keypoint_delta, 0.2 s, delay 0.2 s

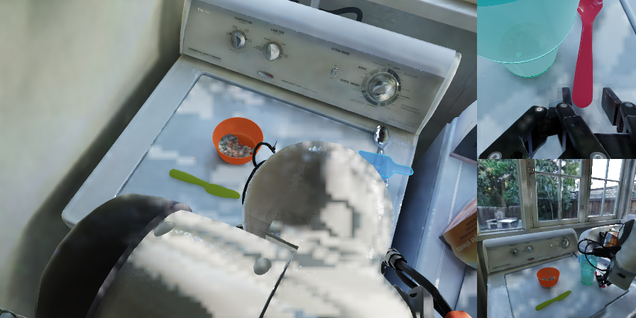R 150 814 318, 37 85 38, 73 -1 -69, 38. Camera 839, 3 84 54, 100 -3 0

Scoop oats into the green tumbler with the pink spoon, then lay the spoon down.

R502509503495499505502500500
